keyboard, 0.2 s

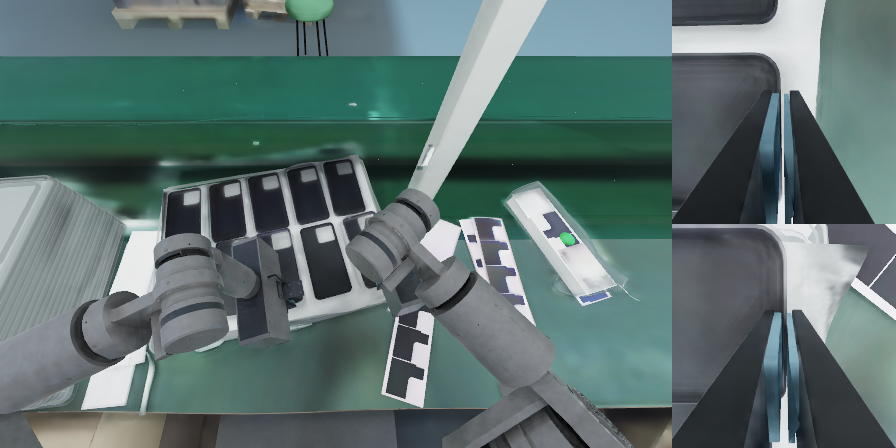R 98 536 162, 4 100 2, 29 1 -96, 2. L -92 527 118, 20 98 5, 25 0 -97, 2. Camera 625, 0 87 48, 100 -1 0

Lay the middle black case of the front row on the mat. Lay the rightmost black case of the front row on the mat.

R> a2 r1 s9 q6 x2 L> a2 r2 s8 q7 x2
